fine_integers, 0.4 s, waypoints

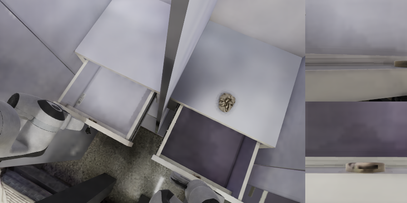R 422 -260 -33, 11 1 -99, 0 -100 -1, 77. L 422 338 -40, 11 -26 -96, 1 -96 26, 77. Camera 460 -56 758, 25 13 -96, 46 -89 0
42197,-25971,-3302,-31318,-25,-1654,7674,42192,33802,-4042,28699,294,1569,7683

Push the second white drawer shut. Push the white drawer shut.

48519,-26008,-3475,-31214,-24,-3144,7800,48464,33748,-4206,28907,300,2938,7728
